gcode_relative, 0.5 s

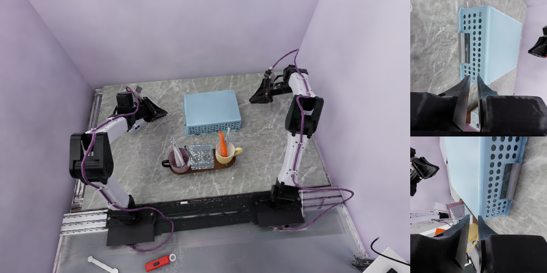R 465 -276 129, 25 85 -45, 3 -48 -88, 14. L 435 153 128, 59 -63 -51, 4 -61 79, 14. Camera -148 -1 940, 47 -3 -88, -10 -100 -2

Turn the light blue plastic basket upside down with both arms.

T1 G91 G1 X-0.7 Y-1.9 Z1.1 A-0.1 B0.2 C0.0 S14.3
T2 G91 G1 X-0.3 Y-0.3 Z0.7 A0.0 B0.0 C0.0 S14.1
